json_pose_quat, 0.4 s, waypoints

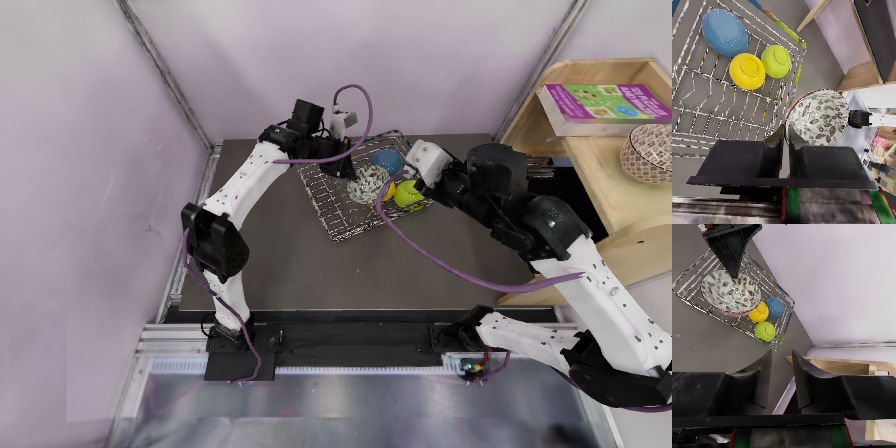R 278 -171 373, 83 36 -43, 56 -54 63, 32. L 381 -5 252, 22 -78 -59, -67 -56 49, 5. Camera -111 19 854, 49 3 -87, 0 -100 -4
{"right": {"position": [0.278, -0.171, 0.373], "rotation": [0.096, 0.701, 0.472, 0.526], "gripper": 0.032}, "left": {"position": [0.381, -0.005, 0.252], "rotation": [0.373, 0.846, -0.281, 0.256], "gripper": 0.005}}

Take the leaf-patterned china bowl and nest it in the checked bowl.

{"right": {"position": [0.284, -0.130, 0.343], "rotation": [0.097, 0.661, 0.525, 0.527]}, "left": {"position": [0.403, -0.060, 0.289], "rotation": [0.415, 0.811, -0.265, 0.316], "gripper": 0.000}}
